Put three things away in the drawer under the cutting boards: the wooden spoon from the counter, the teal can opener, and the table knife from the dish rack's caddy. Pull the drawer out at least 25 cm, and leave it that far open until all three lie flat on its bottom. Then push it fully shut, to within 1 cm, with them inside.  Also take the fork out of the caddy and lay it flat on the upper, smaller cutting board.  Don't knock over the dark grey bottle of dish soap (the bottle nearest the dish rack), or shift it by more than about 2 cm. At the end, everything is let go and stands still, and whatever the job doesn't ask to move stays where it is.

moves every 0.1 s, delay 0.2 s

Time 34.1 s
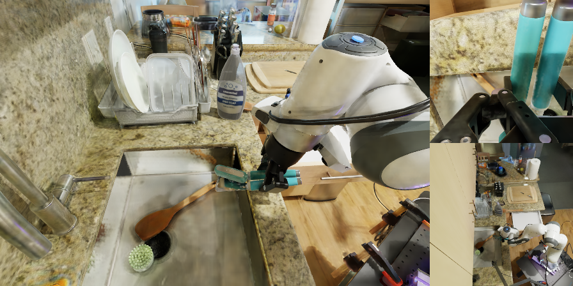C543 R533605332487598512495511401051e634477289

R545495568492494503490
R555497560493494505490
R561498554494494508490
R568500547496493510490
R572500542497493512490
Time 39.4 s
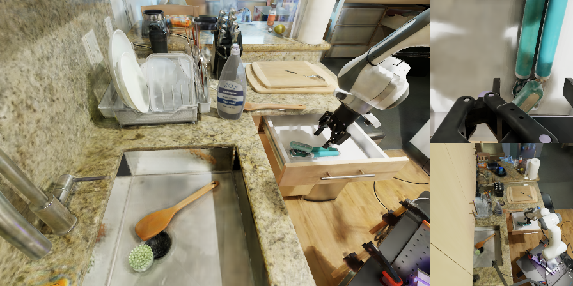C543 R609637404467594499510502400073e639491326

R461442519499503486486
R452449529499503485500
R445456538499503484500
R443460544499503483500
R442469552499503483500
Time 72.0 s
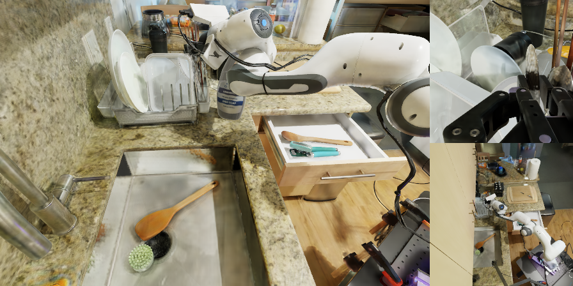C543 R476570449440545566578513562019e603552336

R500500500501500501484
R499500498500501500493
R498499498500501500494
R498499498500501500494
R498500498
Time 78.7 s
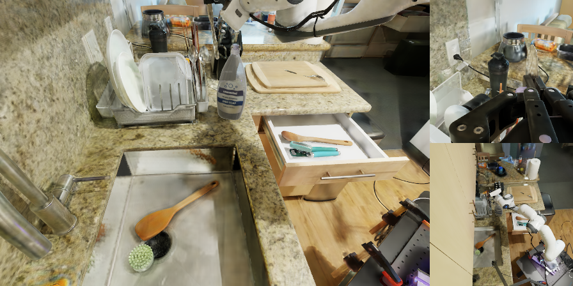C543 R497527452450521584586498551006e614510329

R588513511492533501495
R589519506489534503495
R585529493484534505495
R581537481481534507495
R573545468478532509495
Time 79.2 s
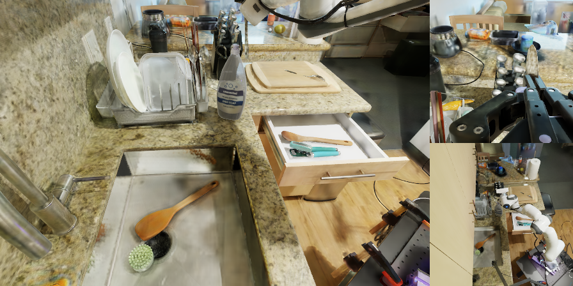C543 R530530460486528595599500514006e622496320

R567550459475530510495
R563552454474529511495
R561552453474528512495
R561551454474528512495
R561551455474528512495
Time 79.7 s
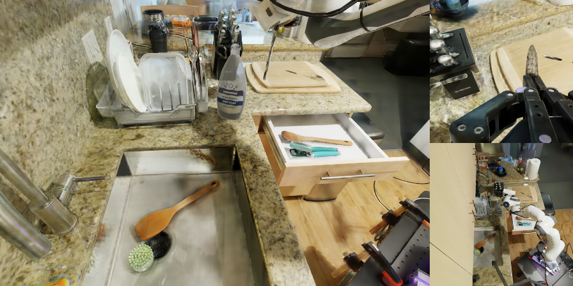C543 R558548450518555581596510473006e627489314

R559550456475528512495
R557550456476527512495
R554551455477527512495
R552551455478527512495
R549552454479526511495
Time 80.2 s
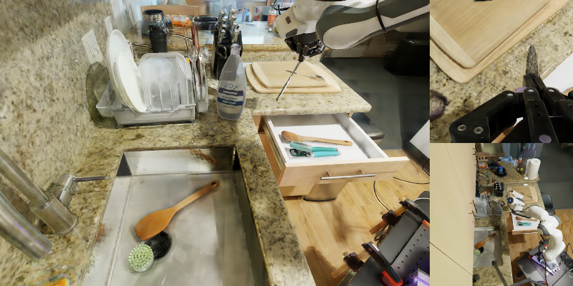C543 R582570435531581549578508438006e634485312

R547552453481526511495
R544552452482526510495
R543552451484526509495
R540552451486526509495
R539553452487526508495
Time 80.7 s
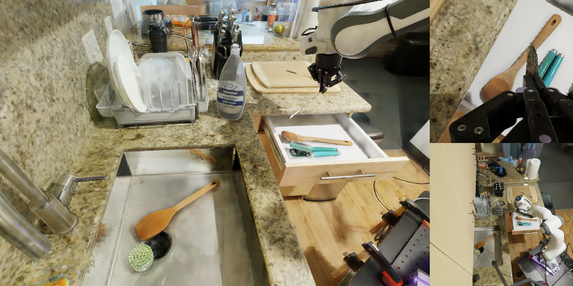C543 R603593418530594515554496416006e639483313

R537553455488525508495
R536554457489525508495
R535554460490524508495
R534555463491524508495
R529553474493519506495
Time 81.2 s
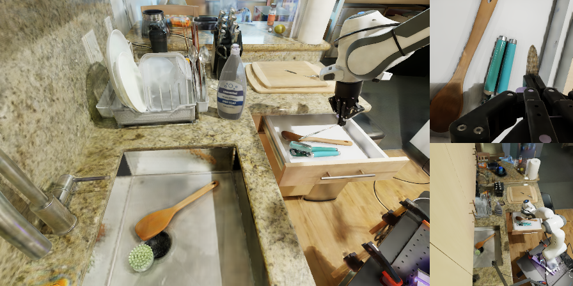C543 R621615397522597487528481406006e644483315

R524550485496514504495
R518547497498508503495
R515546504500504502495
R511542508e489521528
R508539511e488522527
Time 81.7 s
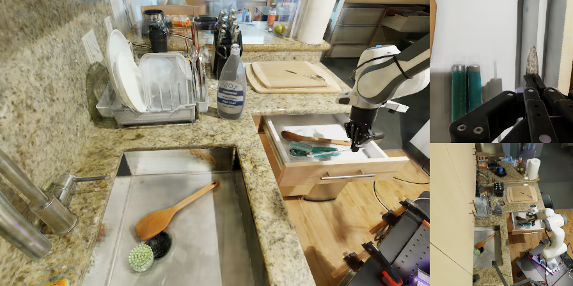C543 R634634385514596475510473404006e646485320

R504533512
R501529513
R498525513
R497522513
R496516513
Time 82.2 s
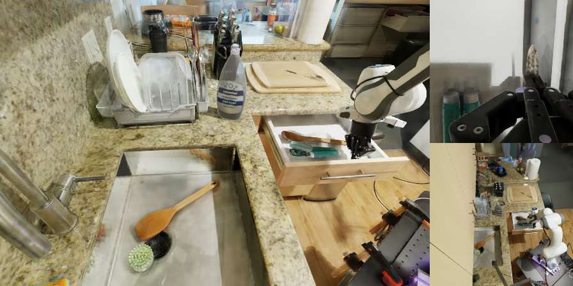C543 R639647383513596474508473404006e644491327

R496511513
R495507513500500501517
R495505513500500501517
R495504513500500501515
R496505509500500501506
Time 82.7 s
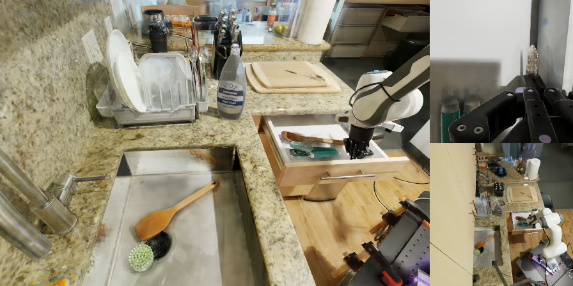C543 R639650384512596475508474404012e643493330

R497504505
R498502504
R499500503
R500499502
R500498500
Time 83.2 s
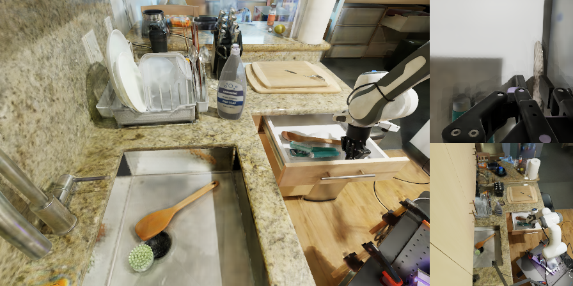C543 R638652386511596475509474404022e643495331

R501498499
R501498499
R500498498
R500498498
R500498499
R500498499
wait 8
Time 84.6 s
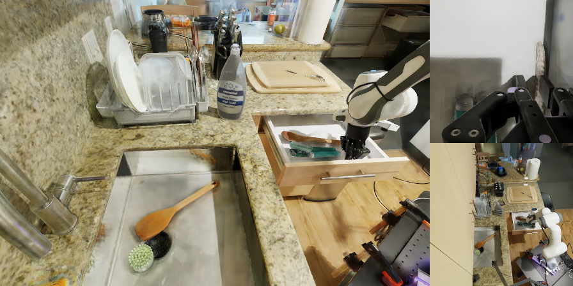C543 R638652386511596475509474404022e642495331

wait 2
R500488499500506499500
R500475499501513497500
R500451498502525495500
R499432498504535493500
R494429485505543492500
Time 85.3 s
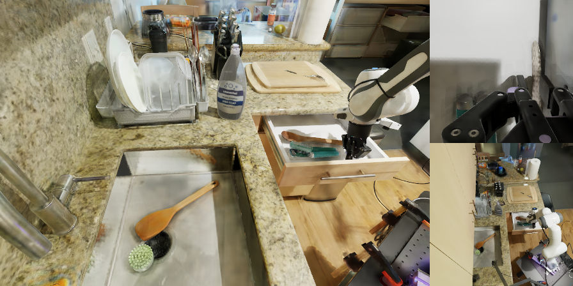C543 R639648386511596474502474404022e643493329

R490434472506548491500
R484456450506550490500
R481476435506551490500
R479490424505552490500
R478497422506552490500
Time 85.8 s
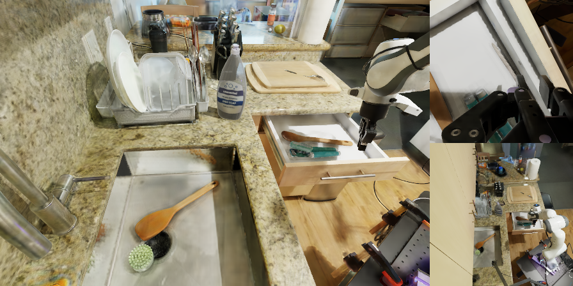C543 R635626380507596474451480415022e648481313

R479505427508552490500
R479511430509552490500
R484536450508545492500
R490559469507538493500
R496567493506528494500
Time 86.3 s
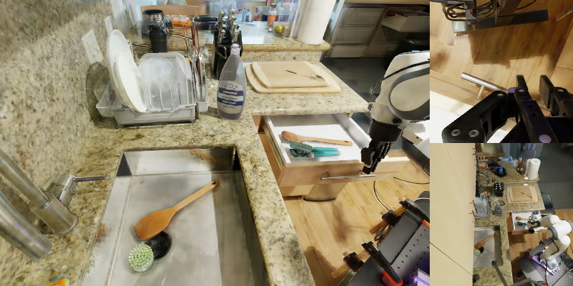C543 R626627353503597474409492459022e651475299

R501569509505520494500
R500553526506513495500
R497537538507508497500
R494522547508505498500
R492512551508503500500
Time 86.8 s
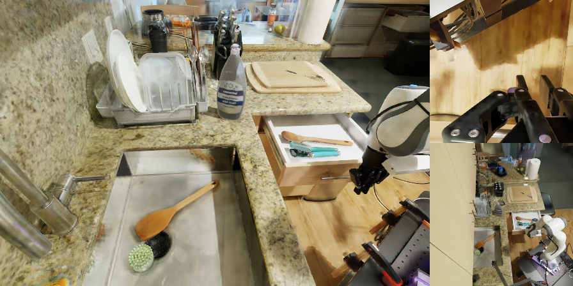C543 R625645348501598480401498486022e642480307

R493508552510503500500
R495508553511504500500
R496509561515505499500
R494509574520507499500
R493508584523508499500
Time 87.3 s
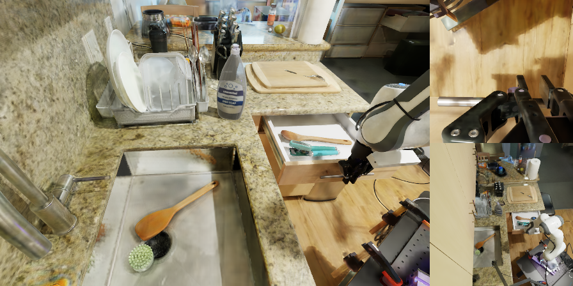C543 R623647361500599488401499489022e638484314

R493508588525509498500
R492508589525510498500
R491508589526510499500
R491508588526510499500
R491508588526510499500
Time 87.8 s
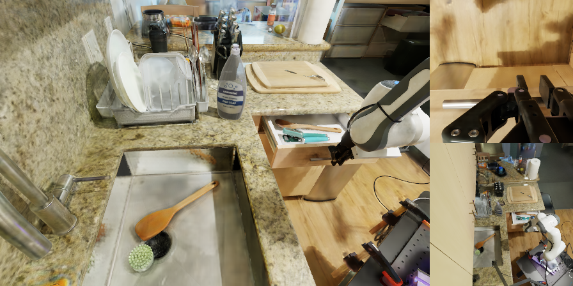C543 R621648385501599512400502496022e632489319

R491508588526509499500
R491507588526509499500
R491507588526509499500
R491507588527509500500
R491506581524508500500
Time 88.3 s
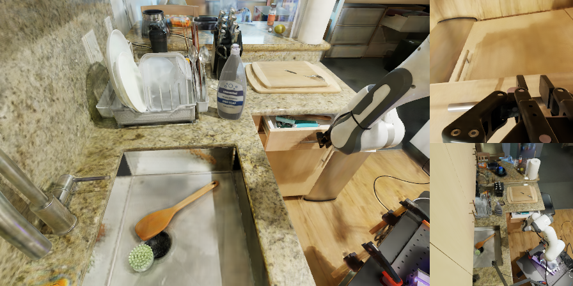C543 R619648410505592538400502507022e622500326

R492506573521506500500
R493504558516504500500
R493503546512503500500
R493501537508502500500
R493500532506501500500
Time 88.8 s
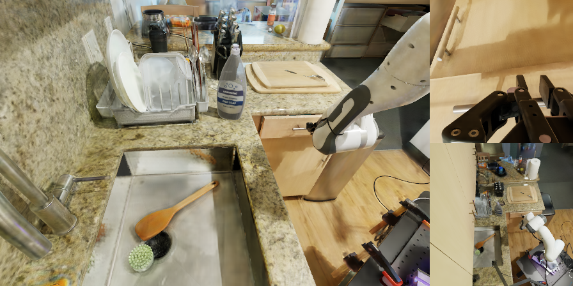C543 R618649431509583556401501514022e613514331

R494500525505501501500
R494500520504501501500
R495500516504501501500
R495500513503501501500
R495500512503501501500
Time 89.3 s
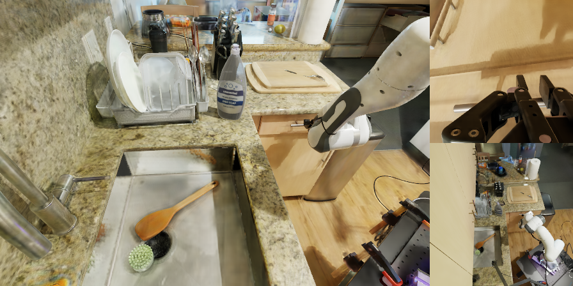C543 R617649437510580558401502515022e611518332

R495500512503501501500
R495500511503501501500
R496500509
R496500505
R497499503
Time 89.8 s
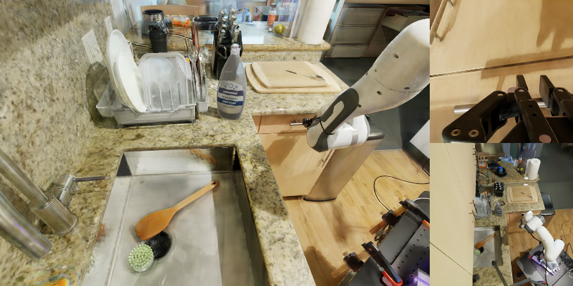C543 R617649439510580560401501516022e611520333

R499498502
R500497502
R500497502
R501491491499500501540
R503484479496500501540
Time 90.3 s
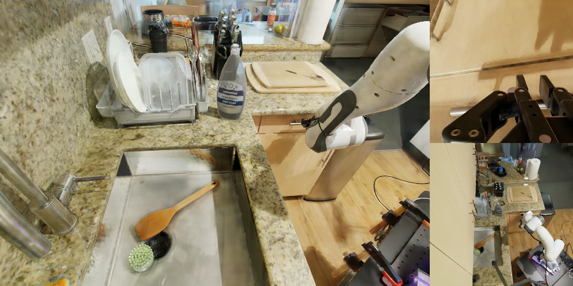C543 R616650440510579560401501516022e610520333

R504475463493500502540
R505466448489499502540
R505465444488499502540
R506469443487499502537
R507482450489498501528
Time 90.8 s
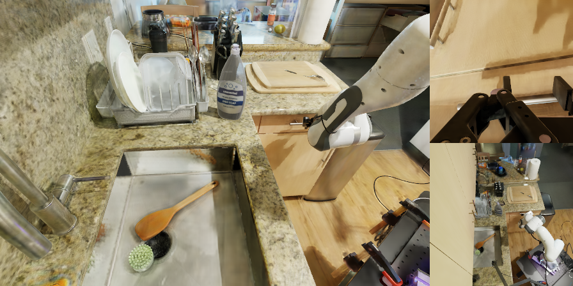C543 R616646436510581558401500517057e611516330

R508493459491498500519
R510501467492497499510
R509505473493497498500
R508505476494497498500
R507505477494497498500
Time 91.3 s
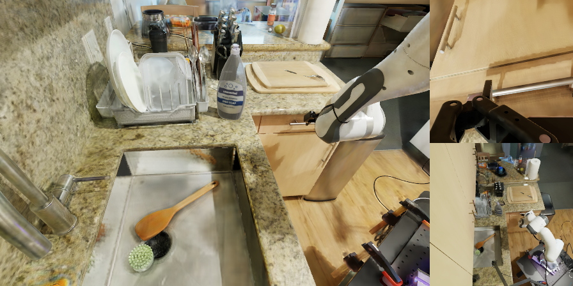C543 R616638429508584554402498518089e614505324

R505503480495498499500
R503500485497499500500
R500499491
R499499496
hold
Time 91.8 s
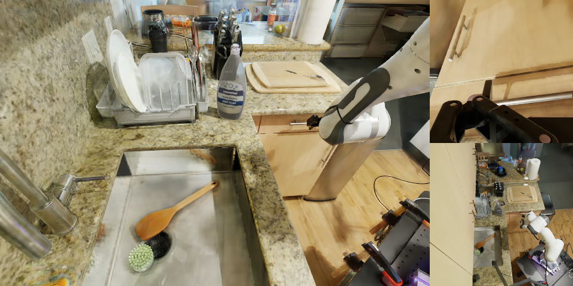C543 R618639423509586550401500516089e615503323

R500501503
R500502504
R501502504
R500502504
R500502504
R500502504
R500502503
R500502503
R500502503
R500502502
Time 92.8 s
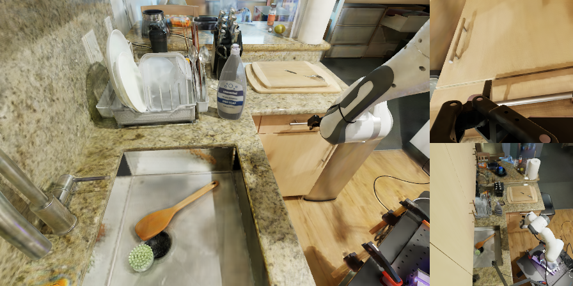C543 R618639422508587549401500516089e616502322

R500502502
hold
hold
hold
hold
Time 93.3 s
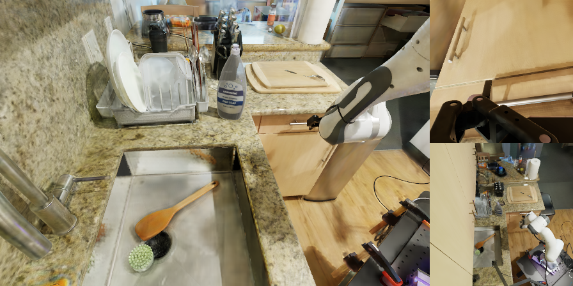C543 R618639423508587549401500516089e616502323

hold
hold
hold
hold
hold
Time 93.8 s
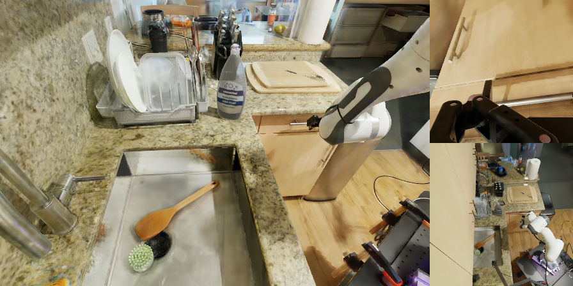C543 R618640423508587549401500516089e616503323

hold
hold
hold
hold
hold
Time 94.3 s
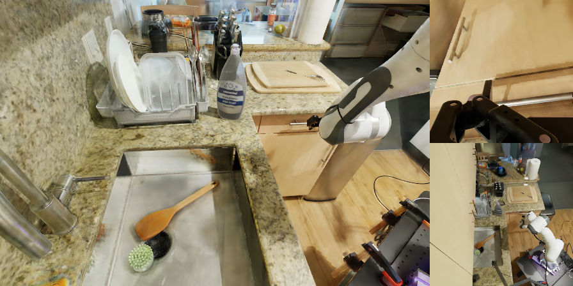C543 R618640423508587549401500516089e616503323

hold
hold
hold
hold
hold
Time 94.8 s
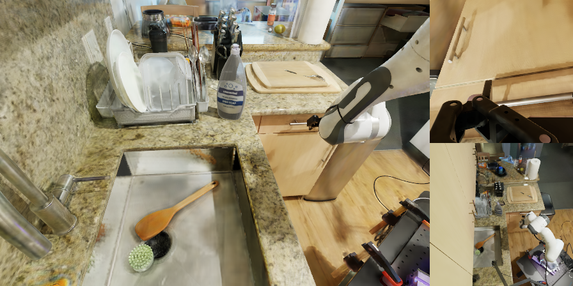C543 R618640423508587549401500516089e616503323

done
